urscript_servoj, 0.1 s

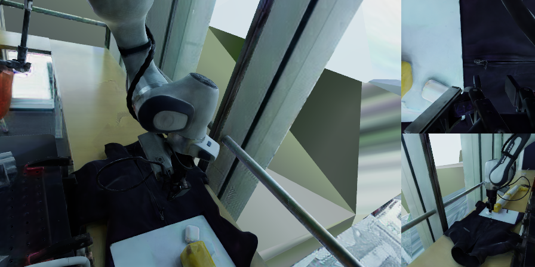R joints 0 35 -3 -117 4 153 -6, 585 -32 131, -1 1 -100, 0 100 1, 36. Camera 305 -414 608, 56 67 -48, 82 -49 29
servoj([-0.0041, 0.6100, -0.0497, -2.0503, 0.0669, 2.6661, -0.1064])
rq_move(150)

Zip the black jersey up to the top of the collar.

servoj([-0.0067, 0.6196, -0.0540, -2.0335, 0.0549, 2.6660, -0.1164])
rq_move(149)
